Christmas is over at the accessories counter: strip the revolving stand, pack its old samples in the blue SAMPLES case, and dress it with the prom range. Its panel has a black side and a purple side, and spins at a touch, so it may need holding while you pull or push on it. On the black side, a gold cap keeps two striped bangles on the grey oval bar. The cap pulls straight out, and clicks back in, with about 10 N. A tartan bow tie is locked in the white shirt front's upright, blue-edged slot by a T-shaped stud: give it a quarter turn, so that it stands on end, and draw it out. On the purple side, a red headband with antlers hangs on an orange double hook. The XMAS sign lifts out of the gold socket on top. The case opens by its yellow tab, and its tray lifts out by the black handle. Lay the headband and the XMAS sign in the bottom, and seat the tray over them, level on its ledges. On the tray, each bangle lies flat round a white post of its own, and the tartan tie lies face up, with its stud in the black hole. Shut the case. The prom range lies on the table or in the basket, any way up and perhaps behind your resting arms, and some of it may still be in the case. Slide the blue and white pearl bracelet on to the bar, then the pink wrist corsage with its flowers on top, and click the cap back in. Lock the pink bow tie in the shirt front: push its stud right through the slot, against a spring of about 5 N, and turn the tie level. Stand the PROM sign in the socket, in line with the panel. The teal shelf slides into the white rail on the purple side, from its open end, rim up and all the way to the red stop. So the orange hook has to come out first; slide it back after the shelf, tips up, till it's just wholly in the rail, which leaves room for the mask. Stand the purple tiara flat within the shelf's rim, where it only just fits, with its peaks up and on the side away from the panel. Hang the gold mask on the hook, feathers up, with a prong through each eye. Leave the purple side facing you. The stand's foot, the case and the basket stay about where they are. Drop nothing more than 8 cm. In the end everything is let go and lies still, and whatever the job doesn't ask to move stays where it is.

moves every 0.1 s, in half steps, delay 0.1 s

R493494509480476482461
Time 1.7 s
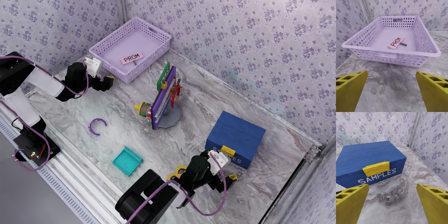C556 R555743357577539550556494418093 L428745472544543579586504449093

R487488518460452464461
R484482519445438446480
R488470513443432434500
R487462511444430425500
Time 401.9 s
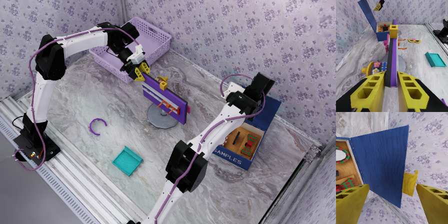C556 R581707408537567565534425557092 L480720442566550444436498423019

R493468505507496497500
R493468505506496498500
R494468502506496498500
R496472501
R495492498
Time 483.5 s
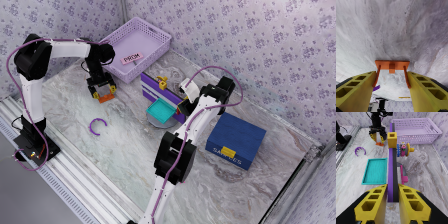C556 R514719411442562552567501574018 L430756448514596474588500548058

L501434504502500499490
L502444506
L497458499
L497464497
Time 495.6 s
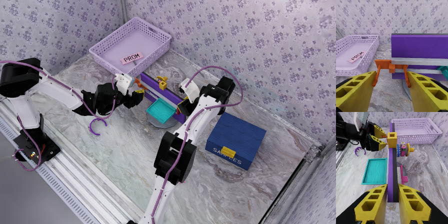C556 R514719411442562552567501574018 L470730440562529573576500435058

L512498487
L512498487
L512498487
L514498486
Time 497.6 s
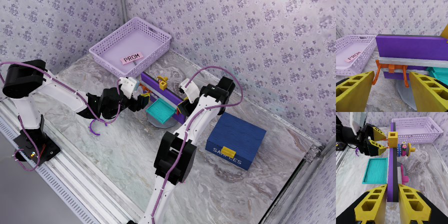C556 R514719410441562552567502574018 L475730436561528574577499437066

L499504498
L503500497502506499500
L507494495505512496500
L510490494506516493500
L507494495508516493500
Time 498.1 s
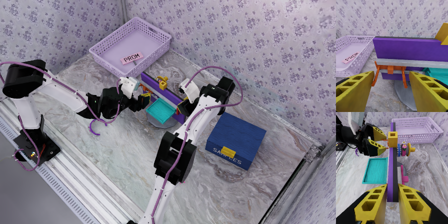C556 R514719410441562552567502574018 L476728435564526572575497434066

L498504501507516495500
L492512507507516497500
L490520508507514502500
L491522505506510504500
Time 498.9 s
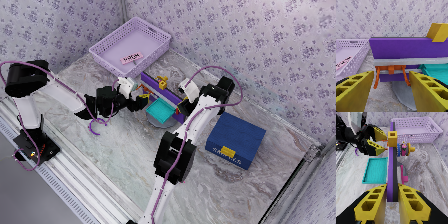C556 R514719410441562552567502574018 L477729435573521565567497426066

L502514495
L505510492
L509506490501502504500
L511502489
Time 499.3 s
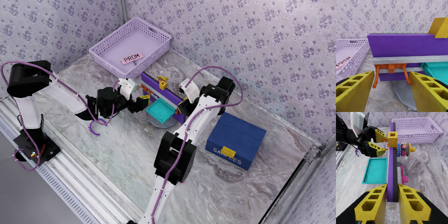C556 R514719410441562552567501574018 L477731434573522565567498426066

L510500492
L507502495
L503506497
L503506497
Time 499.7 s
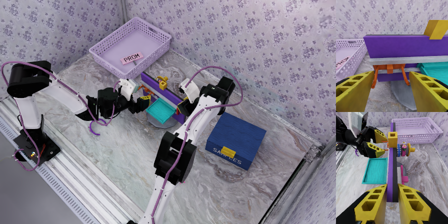C556 R514719410441562552567501574018 L478730434574521564566497425066

L504506499
L502506499
L498506501
L496506501
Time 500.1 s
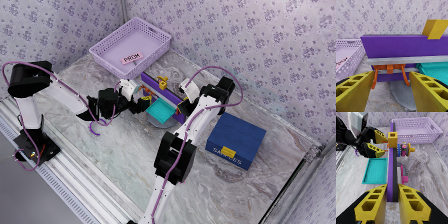C556 R514719410441562552567501574018 L479730433574521564566497425066

L496504501
L497504503
L497502503
hold
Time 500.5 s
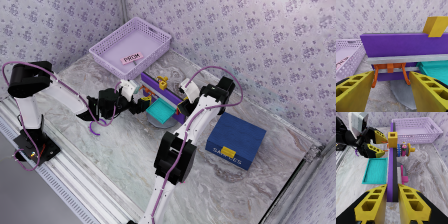C556 R514719410441562552567501574018 L478731433573522564566499425066

hold
hold
L500500500500500500512
L500500500500500500512
L500500500499500498506
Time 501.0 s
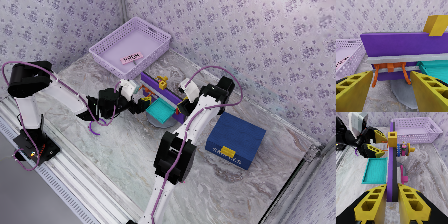C556 R514719410441562552567501574018 L478731433573522565567499425074

hold
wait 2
L478518476498504511500
L454536451494508524500
L423540455486518537500
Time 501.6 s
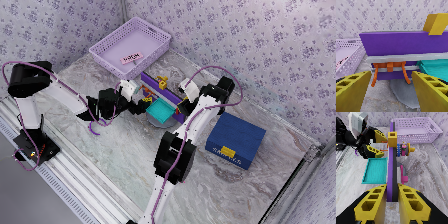C556 R514719410442562552567501574018 L478732432573524564566501425077

L400530468480526544500
L394496519473526540488
L389484557467524538488
L391486584466522541494
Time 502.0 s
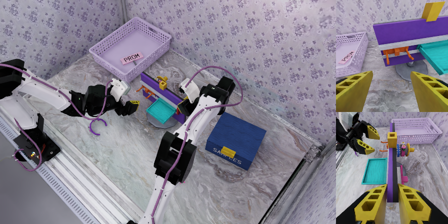C556 R514719411442562552567501574018 L464730432572539557560505420069

L401484583466528541500
L421488586467530538500
L429496589469530536500
L444524590467530536500
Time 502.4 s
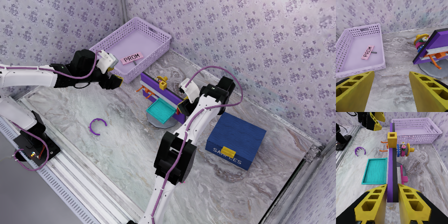C556 R514719411442562552567501574018 L448723456564557552561505421066

L456552592463528538500
L464572586460528537500
L466572586460526535500
L476558595468522527500
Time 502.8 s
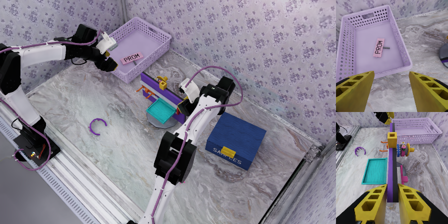C556 R514719411442562552567501574018 L440731481551577538555504417066

L484546604472520521500
L498540597481516512500
L508540587488512507500
L519556538486510503500
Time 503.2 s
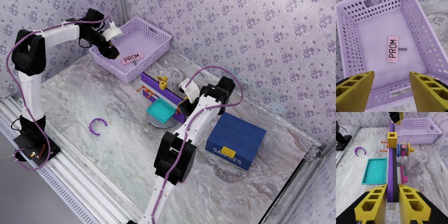C556 R514719411442562552567501574018 L439737502545583532552505415066

L528568506485510501500
L524564484485508499500
L520550486487506499500
L521524488492506495500
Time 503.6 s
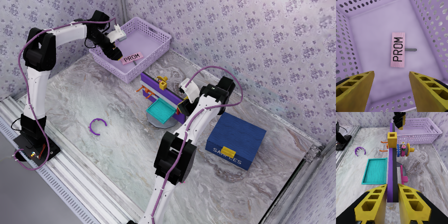C556 R514719411442562552567501574018 L440747506542587527551503414066

L518508491495506493500
L517498494497506493500
L515498494497504493500
L515498494497504493500
L515498494497504493500
L515498494497504493500
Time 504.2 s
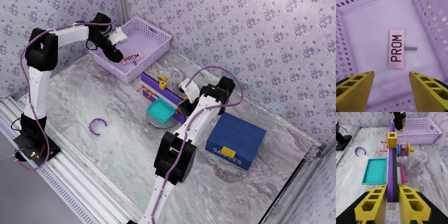C556 R514719411442562552567501574018 L441749506542587526550502413066

L512500493498504494500
L509500495
L504502499
hold
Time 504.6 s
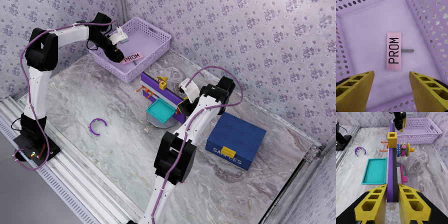C556 R514719411442562552567501574018 L443749505545586524548500413066

hold
hold
hold
hold
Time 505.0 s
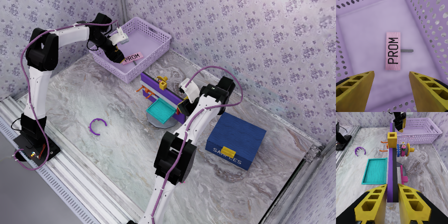C556 R514719411442562552567501574018 L443749505545586524548499412066

L511516506
L522532513
L528546513501500502500
L527550509
L518536508500498504500
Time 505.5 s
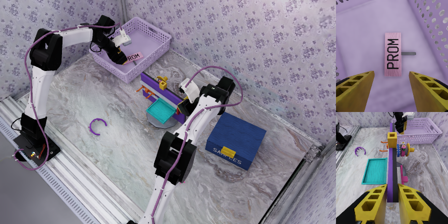C556 R514719411442562552567501574018 L446755506545586523547499412066

L513522512
L508512514
L502512510501494502500
L498512507501494502500
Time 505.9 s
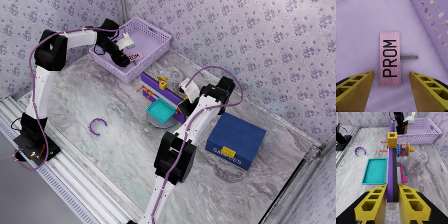C556 R514719411442562552567501574018 L449759507545587522545499411066

L498508505501494502500
L498504505501494502500
L497506503500494504500
L494506502500494504500
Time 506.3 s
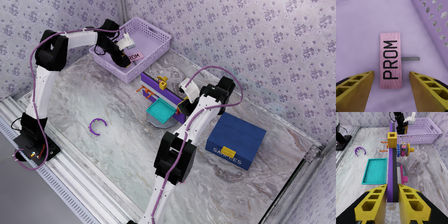C556 R514719411442562552567501574018 L449759507545586522545499411066

L494506502500494504500
L494506502500494504500
L494504500
L496504500
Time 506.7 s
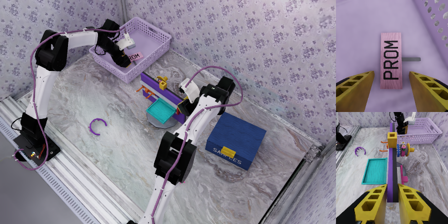C556 R514719411442562552567501574018 L449759508544587523547500412066

L496504500
L497502499
hold
hold
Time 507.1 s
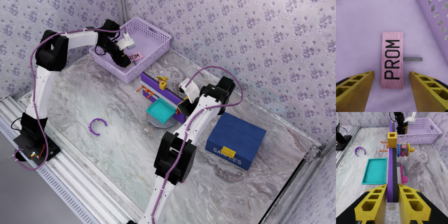C556 R514719411442562552567501574018 L449760508543587524548500412066

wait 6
L499502498497500499494
L499502498498500501494
L499502498498500501488
L499500498499502498488
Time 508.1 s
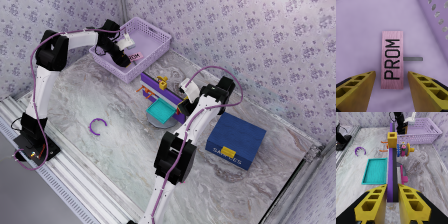C556 R514719411442562552567501574018 L449760508543587524548500412058

L500498500499500498488
L500498500500502500488
L500498500500500500488
L500498500499500498488
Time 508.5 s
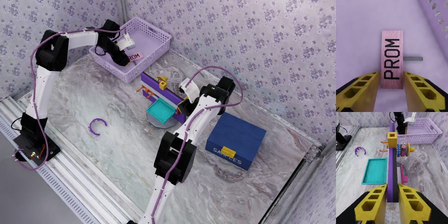C556 R514719411442562552567501574018 L449760508543587523548500412042

L500498500499500498494
L500498500500500500494
L498478494498502501494
L496458491496500501504
